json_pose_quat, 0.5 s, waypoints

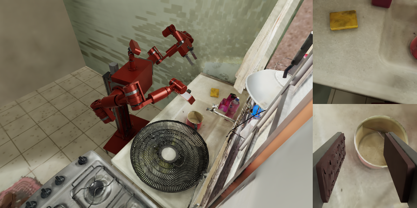R 498 17 191, 27 51 -82, 89 -46 1, 32. L 418 337 332, 67 0 -74, 0 -100 0, 94. Base. Head 42 34. Camera 645 -840 997, -30 64 -71, 90 43 0
{"right": {"position": [0.498, 0.017, 0.191], "rotation": [0.154, -0.814, -0.496, -0.258], "gripper": 0.032}, "left": {"position": [0.418, 0.337, 0.332], "rotation": [0.000, 0.934, 0.003, 0.358], "gripper": 0.094}, "base": [0.000, 0.000, 0.000], "head": [0.732, 0.593]}

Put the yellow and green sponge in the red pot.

{"base": [0.014, -0.021, -0.040]}
